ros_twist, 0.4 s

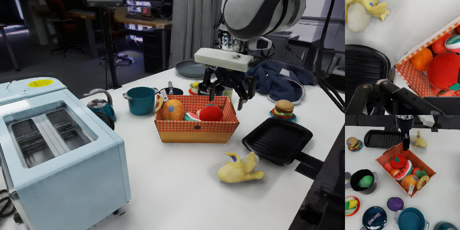R 518 -76 145, 0 0 -100, 99 11 0, 88. Camera 242 447 454, 59 -62 -52, -73 -69 0

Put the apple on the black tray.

twist: {linear: {x: 0.073, y: -0.034, z: 0.020}, angular: {x: 0.00, y: 0.00, z: 0.00}}
gripper: {position: 0.088}
